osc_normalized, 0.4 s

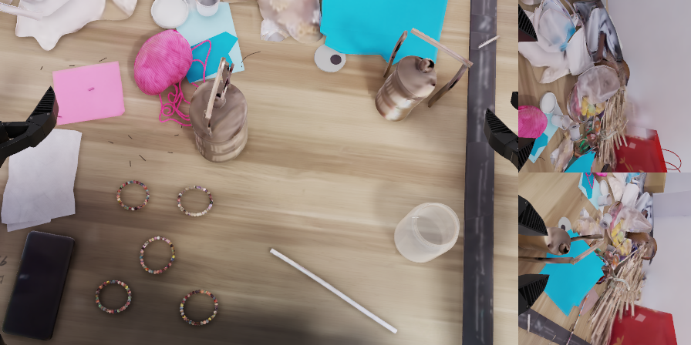R 517 -325 205, 73 58 -36, 63 -77 5, 42. L 478 333 232, 93 -26 -26, -27 -96 -2, 94. Camera 147 -30 974, 29 4 -96, 13 -99 0

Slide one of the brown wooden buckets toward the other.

[0.193, -0.005, -0.061, -0.100, 0.049, 0.414, 0.14, 0.000, 0.000, 0.000, 0.000, 0.000, 0.000, -1.00]
